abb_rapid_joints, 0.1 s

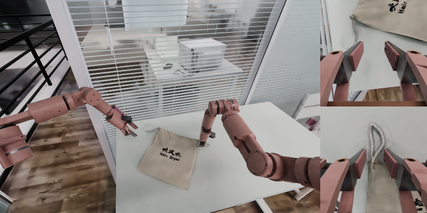R joints -44 105 119 -50 -27 73 109, 624 -233 27, 27 -8 -96, -92 26 -28, 33. L joints -142 -81 138 -58 -60 58 50, 630 138 108, 19 -48 -85, -98 -1 -21, 40. Torso joints 135. Base. Camera 56 -1 716, 79 0 -61, 0 -100 0
T_ROB_R: MoveAbsJ [-44.1,105.1,118.7,-49.9,-26.6,73.1,109.2], vmax, fine, tool0;
T_ROB_R: g_MoveTo 32.9;
T_ROB_L: MoveAbsJ [-141.6,-80.5,138.5,-58.5,-60.4,57.8,50.0], vmax, fine, tool0;
T_ROB_L: g_MoveTo 39.7;
Set_torso [135.0];
Set_base [0.0,0.0,0.0];

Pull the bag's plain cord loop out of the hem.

T_ROB_R: MoveAbsJ [-44.0,104.9,118.8,-49.0,-26.6,72.5,109.2], vmax, fine, tool0;
T_ROB_R: g_MoveTo 32.4;
Set_base [0.0,0.1,0.0];
